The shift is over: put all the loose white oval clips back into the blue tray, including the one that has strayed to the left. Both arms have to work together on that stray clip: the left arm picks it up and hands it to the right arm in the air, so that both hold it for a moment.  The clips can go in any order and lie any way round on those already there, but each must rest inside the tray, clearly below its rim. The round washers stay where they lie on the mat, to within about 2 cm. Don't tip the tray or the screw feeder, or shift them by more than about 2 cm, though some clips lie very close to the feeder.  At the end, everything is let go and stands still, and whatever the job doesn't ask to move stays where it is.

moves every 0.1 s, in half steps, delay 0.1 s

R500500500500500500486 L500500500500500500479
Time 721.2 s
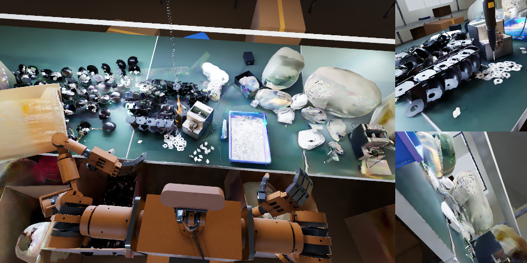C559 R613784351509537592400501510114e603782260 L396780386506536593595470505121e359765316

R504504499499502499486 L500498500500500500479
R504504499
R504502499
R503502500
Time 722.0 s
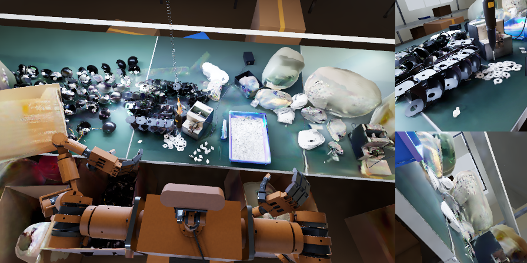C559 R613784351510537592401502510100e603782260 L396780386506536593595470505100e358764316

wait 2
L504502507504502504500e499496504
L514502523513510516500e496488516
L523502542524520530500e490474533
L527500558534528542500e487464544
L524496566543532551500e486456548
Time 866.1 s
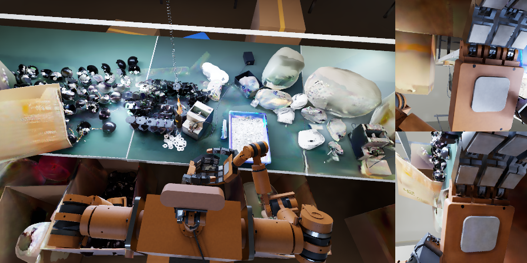C559 R520792381408469524538444574114e594772309 L527788355592485464534575557111e407779291

L499500496
L500498494
hold
hold
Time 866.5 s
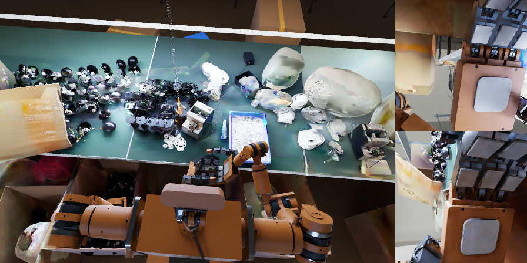C559 R520792381408469524538444574114e594772309 L527788354592485464534575557111e407779290

hold
hold
hold
L500492500
L500484500
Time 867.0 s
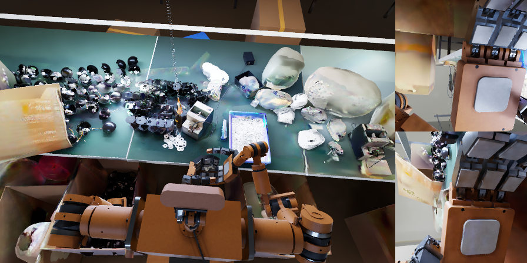C559 R520792381408469524538444574114e594772309 L527787353592485464534575557111e407779290

L500486511
L499490521
L500492523
L500496514
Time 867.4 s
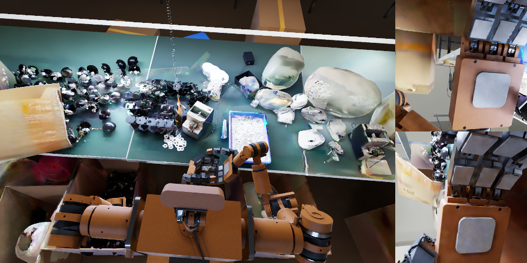C559 R520792381408469524538444574114e594772309 L527786355592485465534576556111e407779291

L501498513
L501498516
L503498517
L501500516500498500500
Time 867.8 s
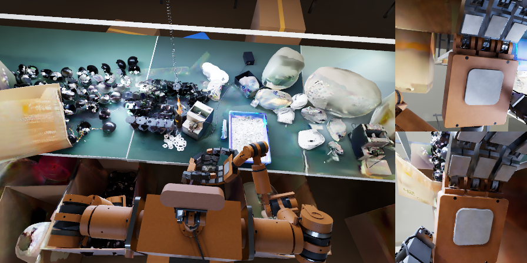C559 R520792381408469524538444574114e594772309 L527785358592485465534576556111e407779292

L501500513
L501498513499498499500
L501498513
L501500510500498500500
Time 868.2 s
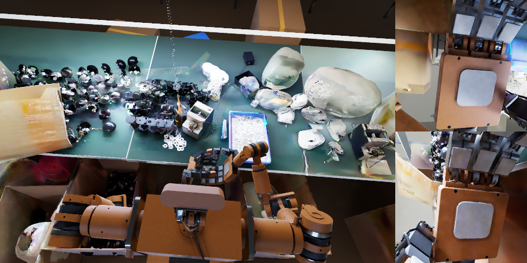C559 R520792381408469524538444574114e594772309 L528785361593485466533576556111e408778293

L501500510
L503498508
L501498507
L501500507500498500500
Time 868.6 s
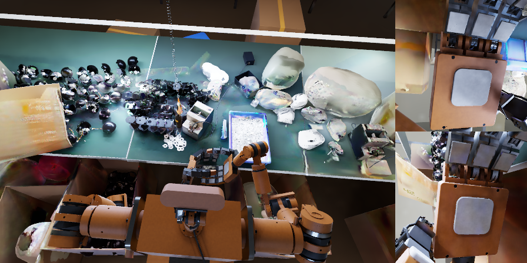C559 R520792381408469524538444574114e594772309 L528785363593485467532576557111e409778294

L500500506
L500498506
L500500506
L500500506
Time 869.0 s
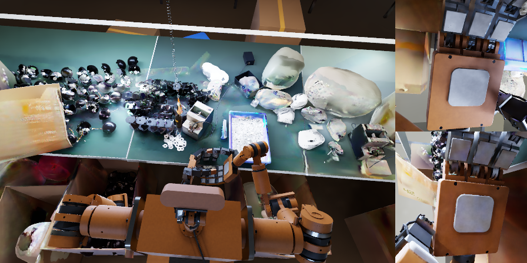C559 R520792381408469524538444574114e594772309 L528785364593485467532576557111e410778294

L501500504
L501500504
L500500506500498500500
L500500506
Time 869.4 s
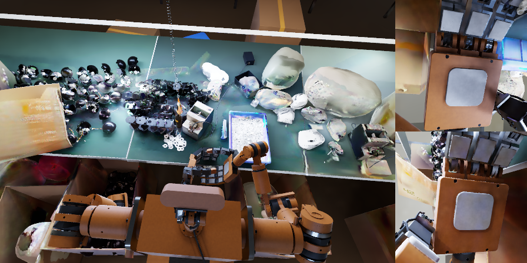C559 R520792381408469524538444574114e594772309 L528785365593485468532576557111e410778295

L501498504
L501498504
L500500506
L500500506
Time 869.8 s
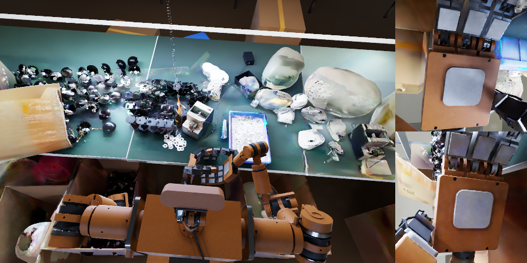C559 R520792381408469524538444574114e594772309 L528785366594485468531576557111e411778295

hold
hold
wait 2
R500498500 L501500507500498500500
R500494500 L500500514
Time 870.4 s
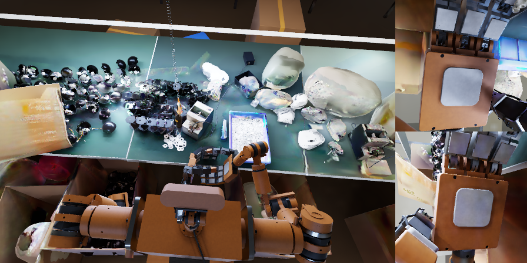C559 R520792381408469524538444574114e594772309 L529785367594486469531576557111e411778295

R500492500 L501498516
R500492500 L500500514500498500500
R500494500 L501500513
R500494500 L500500511
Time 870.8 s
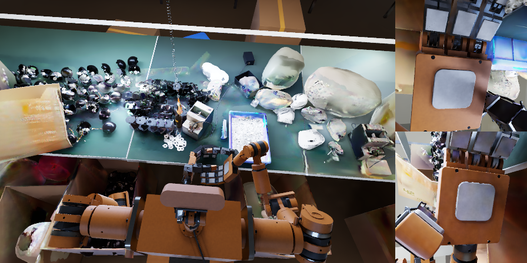C559 R520791381408470525538444574114e594771309 L529785370594486470530576558111e412777297

R500494500 L499498510
R500494500 L497500508
R499494499 L497500508
R500494500 L499500507
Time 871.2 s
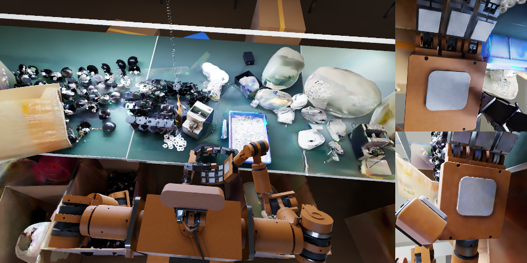C559 R520790381408470525538444574114e593771310 L529785372594485470530576558111e413777298

R500494500 L499500507
R500496500 L499500507
R500496500 L500500506
R500496500 L500500506
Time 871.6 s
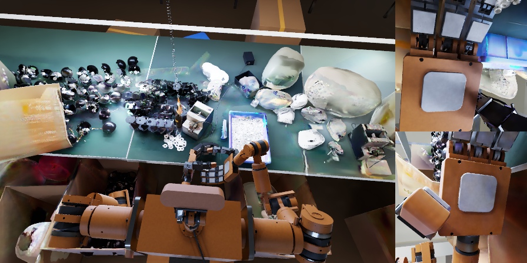C559 R520789381408470525538444574114e593771310 L528785373594485470530576558111e413777298

L499500504
R500496500
R500494500
R500494500
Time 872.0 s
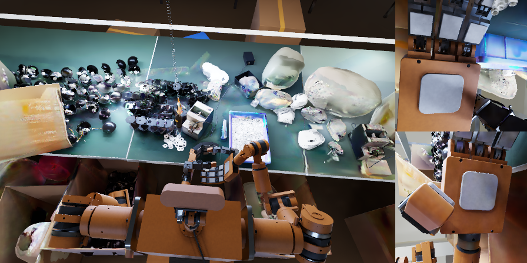C559 R520788381408470525538444574114e593771310 L528785374594485470530576558111e412777299

R500494500
R500494500
R500494500
R500494500
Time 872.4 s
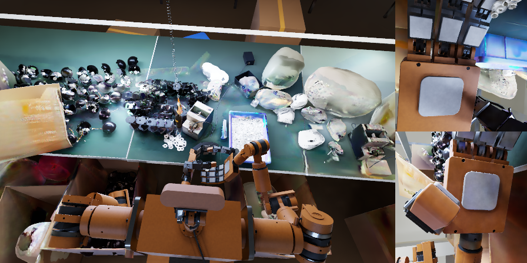C559 R520787381408470525538444574114e593770311 L528785374594485470530576558111e412777299

R500494500
hold
hold
hold
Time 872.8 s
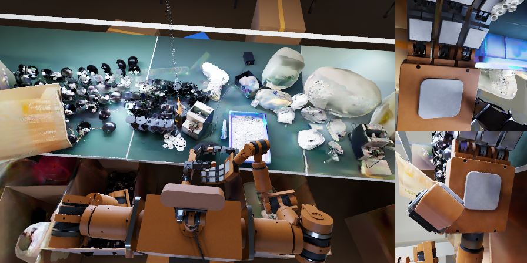C559 R520787381408470525538444574114e593770311 L528785374594485470530576558111e412777299

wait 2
L490496504500496500500
R500498500 L479494510
R499496499 L475494511500496500500
L479496510
R500490500 L479492507497496500500
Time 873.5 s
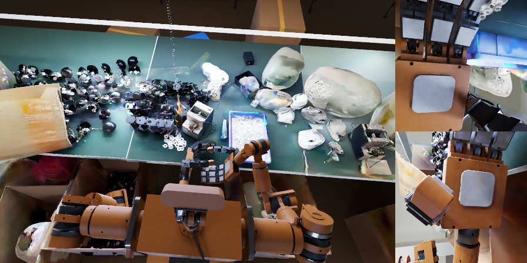C559 R520786381408470525538444574114e593770312 L524783376595485472529575559111e409777299

R500484500 L475490506499494501500
R500482500 L473490504
R500484500 L477492506500496500500
R500482500 L477490506500494500500
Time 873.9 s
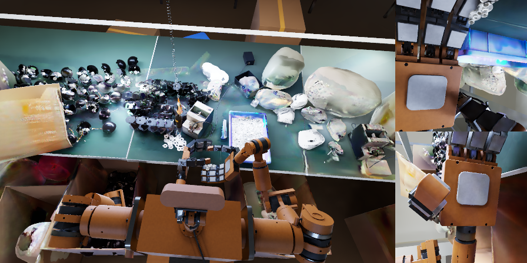C559 R521783381408470525538444574114e593769313 L519781378596485475527576559111e406778298

R500480500 L476490501500494500500
R501480501 L476490501500494500500
R500482503 L479490501
R499482507 L477488503500496500500
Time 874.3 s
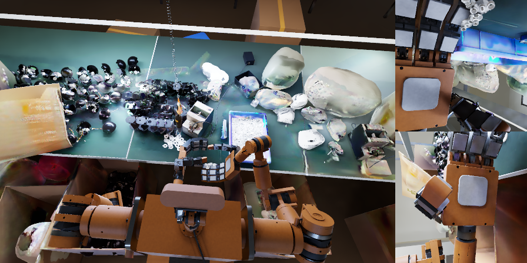C559 R521779381408470525538444574114e592768315 L515778378597485479525576561111e404778297

R499480513 L475488503500494500500
R497482514 L475488503500494500500
R497484511 L477490503500494500500
R500484514 L489496500
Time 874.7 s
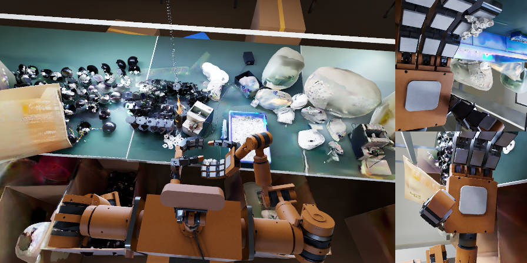C559 R520774385408469526539443572114e591765319 L509775379597485483522576562111e401779296

R503486520
R503486520
R503484520500498503500
R501488516
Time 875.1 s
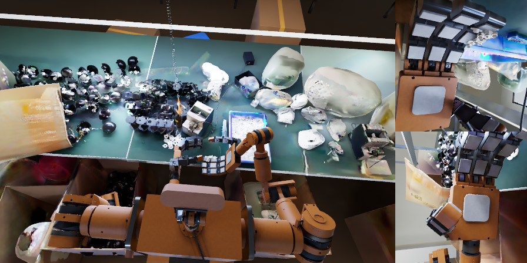C559 R521772389408469526539443573114e591762322 L508775379598485484522576562111e401779295

R507490513
R513488513500498503500
R514486514500500506500
R513486516
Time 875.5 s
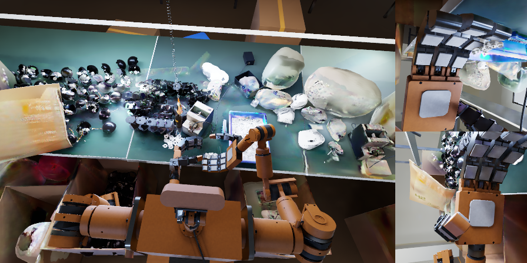C559 R523769393409467525540444573114e592760325 L508775379598485484522576562111e401779295

R511486514500498503500e517488514
R517488511500504503500e520496506
R524492510500510503500
R524494507500510503500
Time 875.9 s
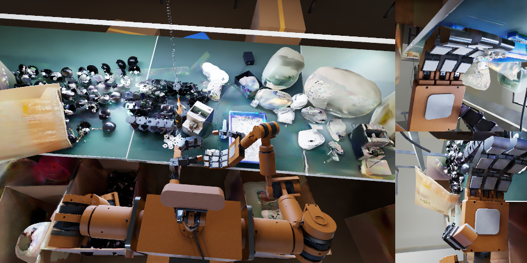C559 R527765397411464529545445571114e595759326 L508775379598485484522576562111e401779295

R524494507500510503500
R524494507500510503500
R517496503501508501500
R516496504501508501500
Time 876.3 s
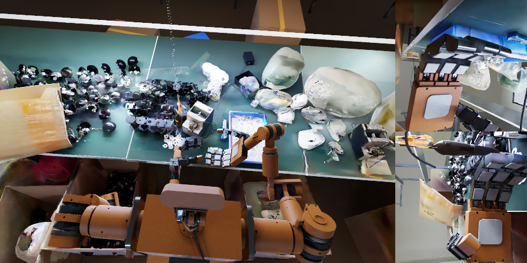C559 R532764399414462536552446566114e597760325 L508775379598485484522576562111e401779295

R520494506500510503500
R524494507500510503500
R524494507500510503500
R524494507500510503500
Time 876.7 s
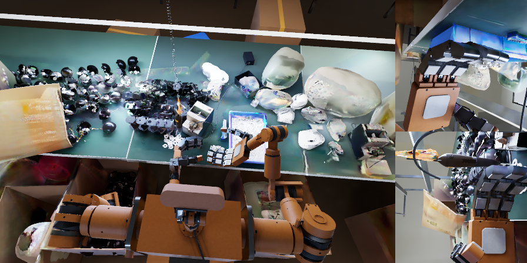C559 R537762401419460543558447561114e598761324 L508775379598485484522576562111e401779295

R516496504501506501500
R516496504500508500500
R521494507499512501500
R524496507500512503500
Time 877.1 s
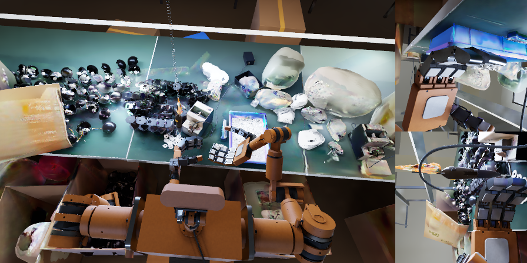C559 R541761403423459549564447556114e599762322 L508775379598485484522576562111e401779295

R524496507500512503500
R524496507500512503500
R514496503501508501500e513504496
R516498501500510500500e514504494
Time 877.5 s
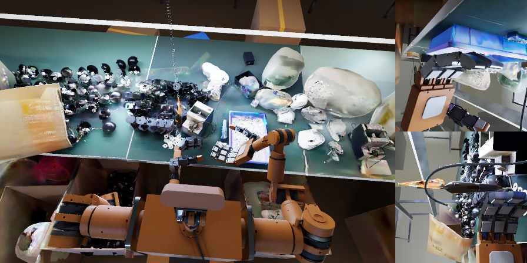C559 R546760404428458555569449550114e600763321 L508775379598485484522576562111e401779295

R523498503500514500500
R525498503501514501500
R524498504501514501500
R520500503500512500500
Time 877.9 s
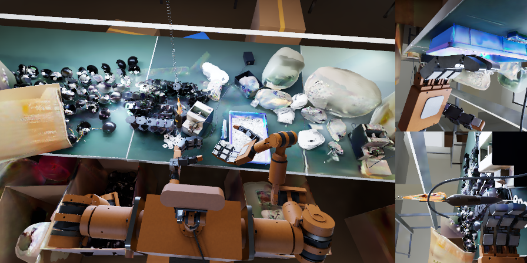C559 R550759405435457562575449542114e601764319 L508775379598485484522576562111e401779295

R520500503500514500500
R523502503500516500500
R524502501500516500500
R525500503500518500500
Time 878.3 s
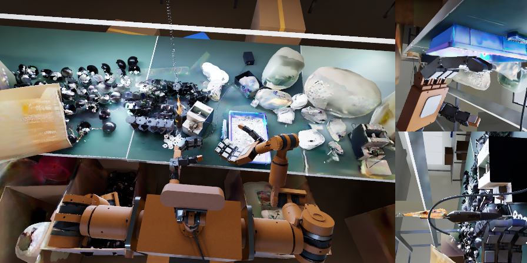C559 R556759407443456570579449532114e601765318 L508775379598485484522576562111e401779295

R513500501500510500500
R511502500500508500500
R521502501500514500500
R524502504500518500500
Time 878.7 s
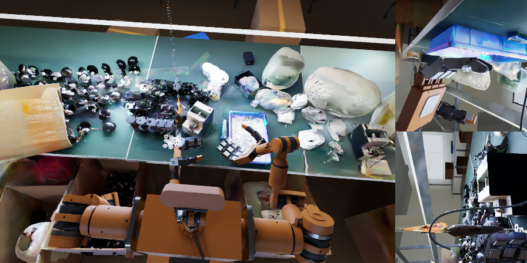C559 R561759408453456576583449522114e600767316 L508775379598485484522576562111e401779295

R524502504500518500500
R524502504500518500500
R524502507500518500500e462504490
R524502507500516500500e453504490
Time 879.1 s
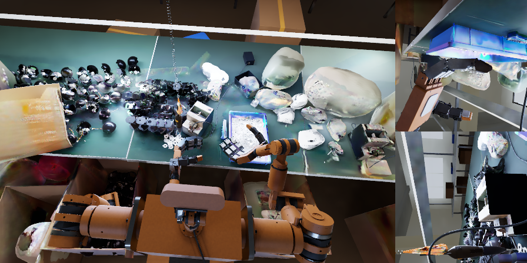C559 R567759409463456582585449511114e598768315 L508775379598485484522576562111e401779295

R523504506499518501500
R523504506500518500500
R521502507500518500500
R523502508499518499500e453498493
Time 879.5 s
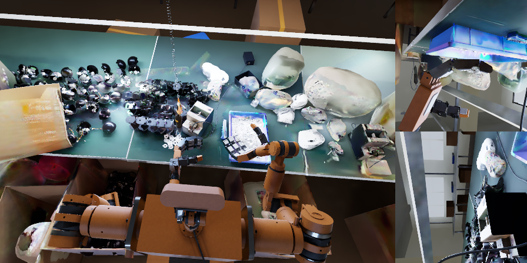C559 R572759411476455586586450498114e591768313 L508775379598485484522576562111e401779295

R523502508499516499500e443496492
R511504503500510500500
R511504503500510500500
R520506508499514501500
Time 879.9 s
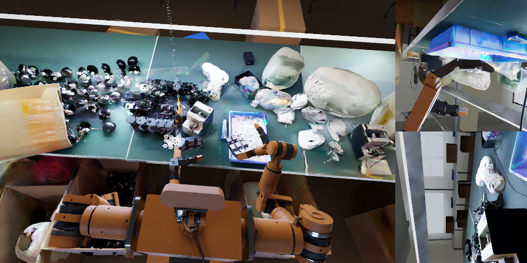C559 R577759412487455588585449487114e583767312 L508775379598485484522576562111e401779295

R523506508499516501500e463492497
R523504508499516501500e458490497
R514504506499510501500
R510510504497504506500
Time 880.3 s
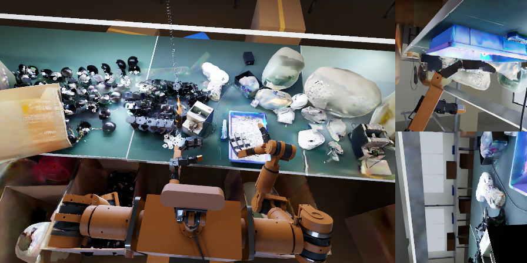C559 R582759414496455589584450479114e579766312 L508775379598485484522576562111e401779295

R513516507493504510500
R517518508492504511500e486486511
R517518508493504513500e484486510
R514518508494504511500
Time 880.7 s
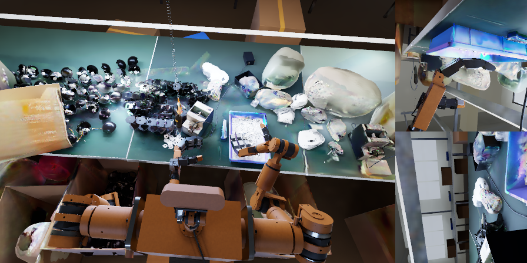C559 R586763416503460591586455477114e577765313 L508775379598485484522576562111e401779295

R511518508493500510500
R511522508492498514500
R513522507492498517500
R513522507490498516500
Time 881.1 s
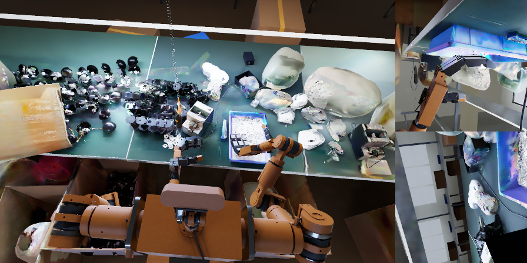C559 R588767418508465593590463478114e578763316 L508775379598485484522576562111e401779295

R508516506493498510500e499488513
R510516504494498514500e499490510
R511520503494500520500
R513522504494498523500
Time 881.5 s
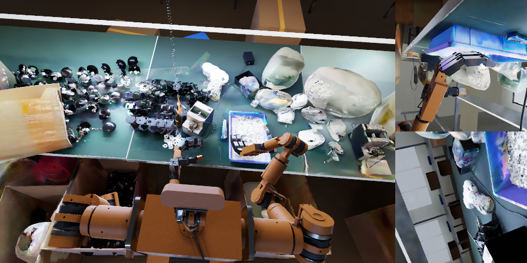C559 R592771419512471595594472480114e579760319 L508775379598485484522576562111e401779295

R508516506496498516500
R508516503496500518500
R513518501496498524500
R513520501496498524500
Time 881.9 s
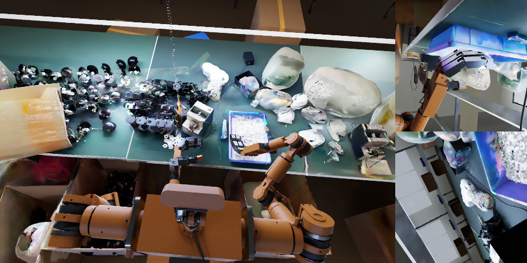C559 R594776420515478596598488482114e583759322 L508775379598485484522576562111e401779295

R514518503496500524500
R511516503496498521500
R510514501497498520500
R508512500497500517500
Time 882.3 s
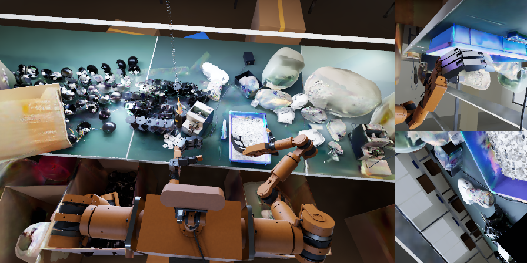C559 R597779421518483597598501482114e587758324 L508775379598485484522576562111e401779295

R507512501497500514500
R507510501497498514500
R507510501497498514500
R506508500499500513500
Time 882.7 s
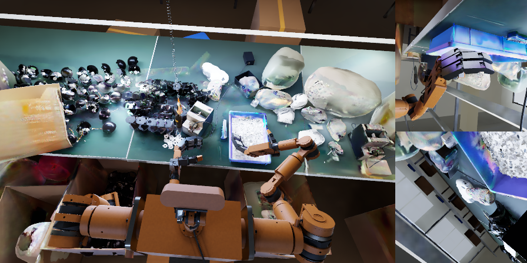C559 R599782421520488597598512481114e591757325 L508775379598485484522576562111e401779295

R506508500500500511500
R504506501499498510500
R503504500499498507500
R503504500500500506500
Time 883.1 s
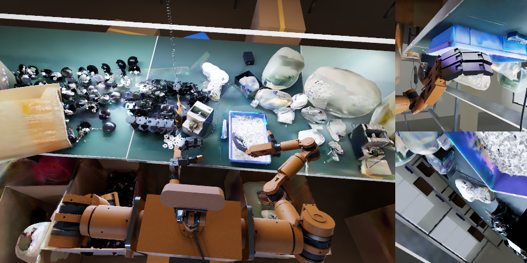C559 R601784421521491597596519481114e594756326 L508775379598485484522576562111e401779295

R503504500499500507500
R501504501499498507500
R503504500500498506500
R501504499500500506500
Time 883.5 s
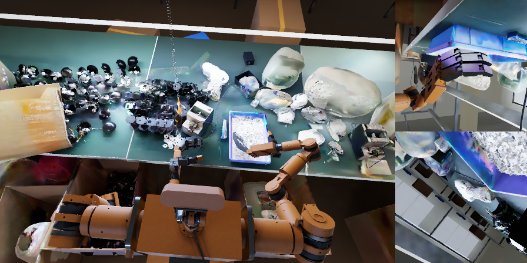C559 R602785421521493597595524481114e596756327 L508775379598485484522576562111e401779295

R500502500
R500502500500498506500
R501504499500498506500
R503502500500500506500
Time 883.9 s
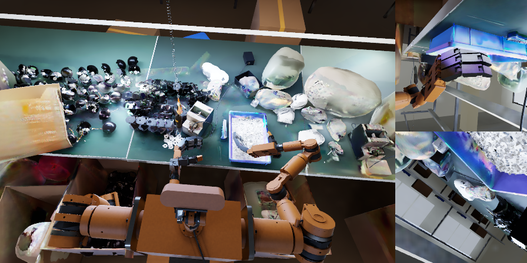C559 R602786421522494597594528481114e598755327 L508775379598485484522576562111e401779295

R501502501
R500502500500498503500
R500504500500498506500
R503504500
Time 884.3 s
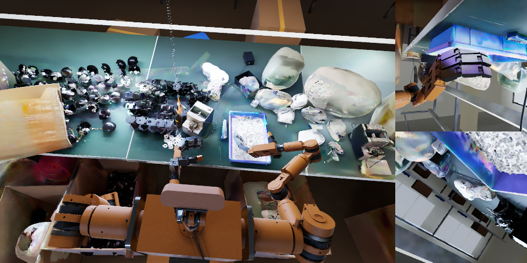C559 R603787421522496598593531481114e599755327 L508775379598485484522576562111e401779295

R501502499500500506500
R500502500
hold
hold
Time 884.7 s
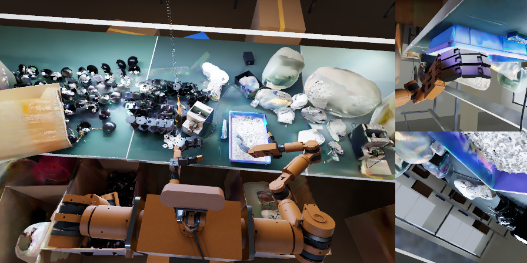C559 R603787422522496597592533480114e601755327 L508775379598485484522576562111e401779295

R499498499500498500479
R499498499500498500479
hold
hold
